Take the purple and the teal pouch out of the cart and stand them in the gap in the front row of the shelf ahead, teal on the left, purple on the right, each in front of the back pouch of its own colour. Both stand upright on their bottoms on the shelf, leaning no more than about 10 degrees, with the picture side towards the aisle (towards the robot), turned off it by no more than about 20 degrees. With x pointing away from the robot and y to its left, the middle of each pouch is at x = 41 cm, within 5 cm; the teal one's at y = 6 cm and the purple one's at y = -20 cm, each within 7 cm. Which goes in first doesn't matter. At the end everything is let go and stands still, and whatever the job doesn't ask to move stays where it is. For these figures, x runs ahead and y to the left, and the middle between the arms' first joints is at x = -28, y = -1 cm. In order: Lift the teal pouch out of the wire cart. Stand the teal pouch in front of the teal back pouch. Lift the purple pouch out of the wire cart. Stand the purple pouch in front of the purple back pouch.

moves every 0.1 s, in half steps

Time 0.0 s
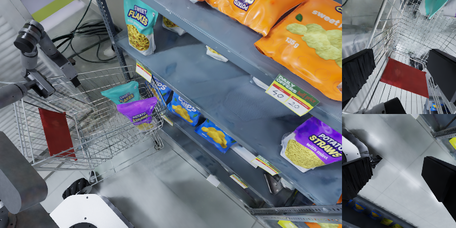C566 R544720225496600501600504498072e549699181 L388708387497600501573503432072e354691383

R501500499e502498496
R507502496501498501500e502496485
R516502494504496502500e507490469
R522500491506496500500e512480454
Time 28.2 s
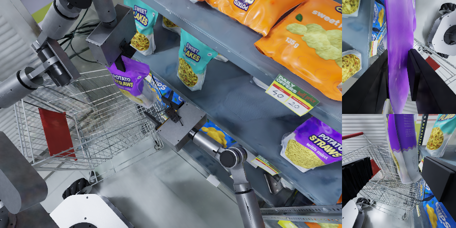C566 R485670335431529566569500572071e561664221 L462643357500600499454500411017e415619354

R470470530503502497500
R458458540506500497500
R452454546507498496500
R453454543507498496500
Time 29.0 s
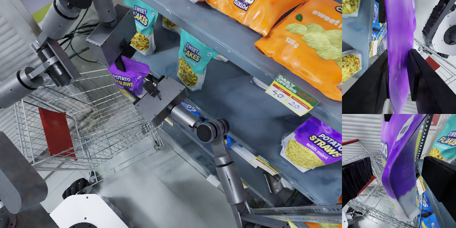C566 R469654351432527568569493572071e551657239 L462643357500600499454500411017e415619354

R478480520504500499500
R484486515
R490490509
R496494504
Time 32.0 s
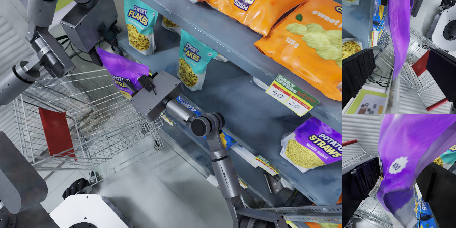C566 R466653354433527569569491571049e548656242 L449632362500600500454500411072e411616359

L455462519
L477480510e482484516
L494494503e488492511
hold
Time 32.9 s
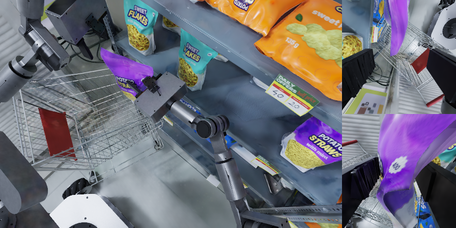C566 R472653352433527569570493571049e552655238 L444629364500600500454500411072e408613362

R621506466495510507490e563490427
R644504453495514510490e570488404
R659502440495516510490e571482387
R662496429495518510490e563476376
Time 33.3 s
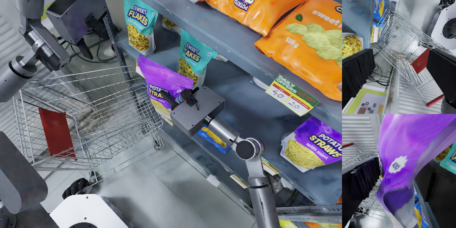C566 R502653341438524575577500564049e565652218 L444629364500600500454500411072e408613362

R660490420495520513490e552470369
R649486417496520514490e539468370
R633484420498520513490e526468380
R608484429498518510490e514470399
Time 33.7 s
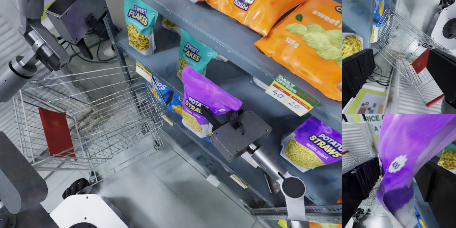C566 R531649325447520582585508553049e573646194 L444629364500600500454500411072e408613362

R581486446498514507490e505476422
R547492468500510506490e502486455
R518498487e500494482
R502502496
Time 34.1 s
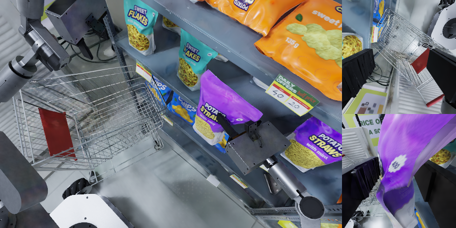C566 R540648319452519585587511547049e573643185 L444629364500600500454500411072e408613362

hold
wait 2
R511496512501500499490e501506513
R535490539504500496490e498522542
R562488568509504495490e495540575
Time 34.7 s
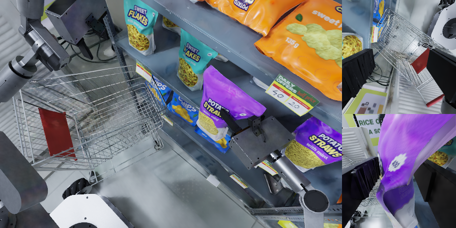C566 R545646324452518586588507548049e573646190 L444629364500600500454500411072e408613362

R581500580507508499490e487556590
R584522575501510507490e479564590
R575536559498510513490e476558575
R548532535498508510490e482540546
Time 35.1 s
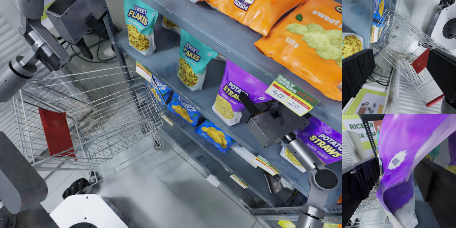C566 R562651338458515589591511541049e569657206 L444629364500600500454500411072e408613362

R518516514500504506490e492518515
R503504503
hold
hold
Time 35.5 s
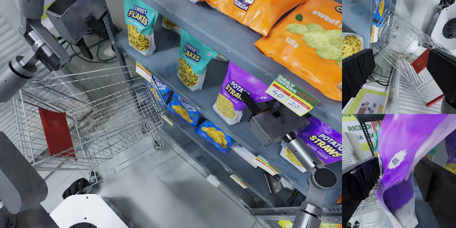C566 R563652339458515590591512540049e569659208 L444629364500600500454500411072e408613362

hold
R500502500
R500504500
R500504500
R499504499
R500506500
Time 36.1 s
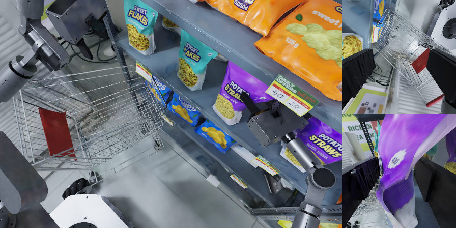C566 R563653339458515590591512540049e569659208 L444629364500600500454500411072e408613362

R500506500
hold
R500502500
R500504500
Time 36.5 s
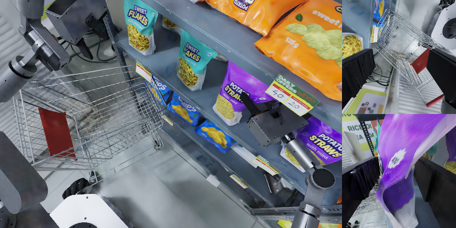C566 R563654339458515590591512540049e568660207 L444629364500600500454500411072e408613362

R500506500
R500506500
R500506500
R500504500
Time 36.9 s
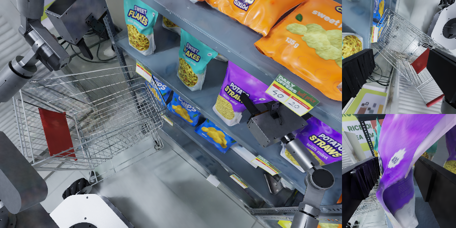C566 R563654339458514590591513540049e568660207 L444629364500600500454500411072e408613362

hold
R500504500
R500500500
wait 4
R500502500
R500506500
R500506500
R500506500
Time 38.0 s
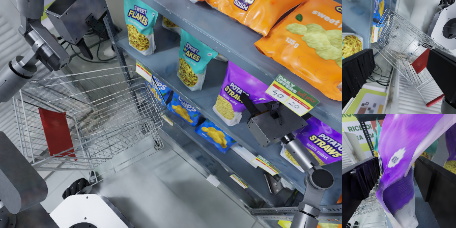C566 R563654339458514590591513540049e568660207 L444629364500600500454500411072e408613362

R500506500
R500506500
R500504500
R500504500
R500506500
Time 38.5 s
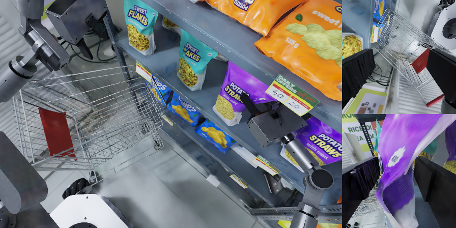C566 R563655339458513590591513540049e568661207 L444629364500600500454500411072e408613362

R500508500
R500500500
R500500500
hold
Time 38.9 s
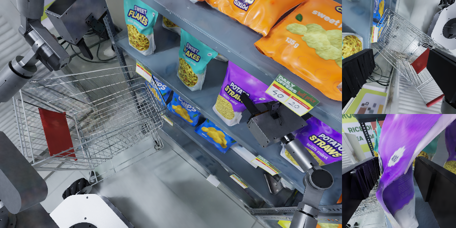C566 R563654339458513590591513540049e568661207 L444629364500600500454500411072e408613362

hold
hold
R500502500500500500523
R500502500500500500523
R500502500499500501515
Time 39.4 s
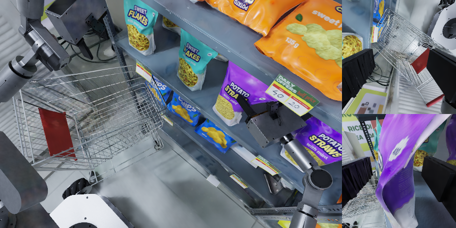C566 R563656339458514590591512540071e568661207 L444629364500600500454500411072e408613362

hold
hold
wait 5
R499500499e499504499
R500500494501500501500e499510496
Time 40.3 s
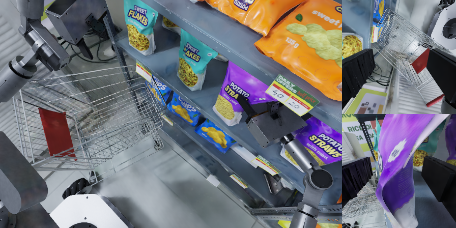C566 R563655339458513590591513540071e568662207 L444629364500600500454500411072e408613362

R501502489501500504500e499518490
R501502480501500504500e498526486
R504502475501502504500e497532481
R510502469501504504500e497536476
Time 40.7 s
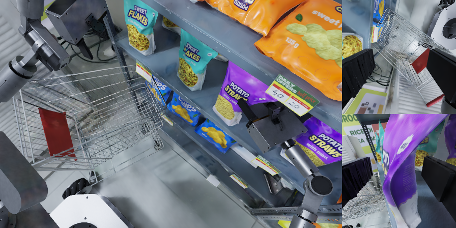C566 R563655335458511590590516540071e568667204 L444629364500600500454500411072e408613362

R513504464500504503500e496536471
R518504460499506501500e496534469
R519504458500506500500e496532466
R521504457500506497500e496530466
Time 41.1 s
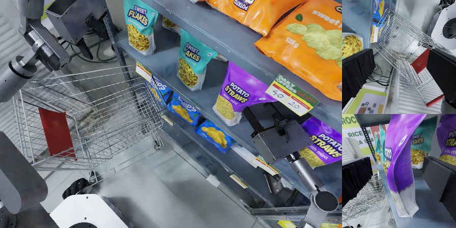C566 R567655326462510592592516536071e567674198 L444629364500600500454500411072e408613362

R521504457499508496500e497526467
R519502461497508494500e497520470
R516504467497506494500e498514474
R511502474499504496500e498510480
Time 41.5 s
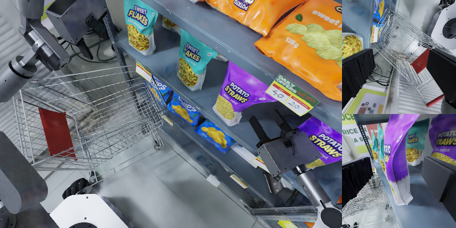C566 R571655319467512594594514532071e566678192 L444629364500600500454500411072e408613362

R505502485e499506487
R503502494e499502496
hold
hold
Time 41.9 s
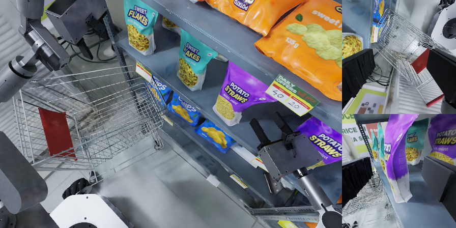C566 R571655318467513594594513531071e566678191 L444629364500600500454500411072e408613362

hold
hold
hold
hold
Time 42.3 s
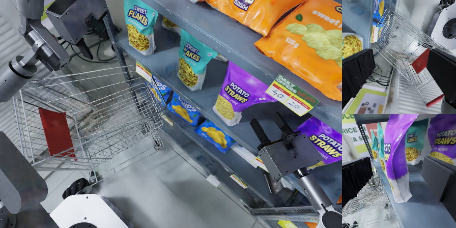C566 R571655318467513594594513531071e566678191 L444629364500600500454500411072e408613362

hold
hold
hold
hold
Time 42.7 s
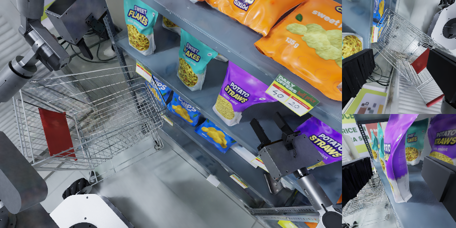C566 R571655318467513594594513531071e566678191 L444629364500600500454500411072e408613362

hold
hold
hold
hold
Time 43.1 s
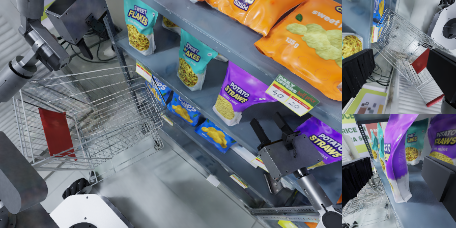C566 R571655318467513594594513531071e566678191 L444629364500600500454500411072e408613362

done
